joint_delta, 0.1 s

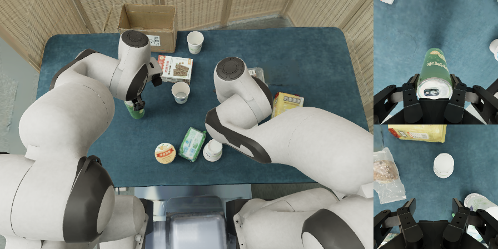R joints 21 -16 -1 -157 -18 140 87, 372 -146 165, 7 -17 -98, -99 15 -9, 67. L joints 8 -7 -18 -147 10 131 0, 405 212 162, -11 20 -97, -88 -47 0, 53. Camera 17 15 1063, 31 0 -95, 0 -100 0

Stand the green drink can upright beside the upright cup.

R486466459468551507483501 L487535489539528504550488
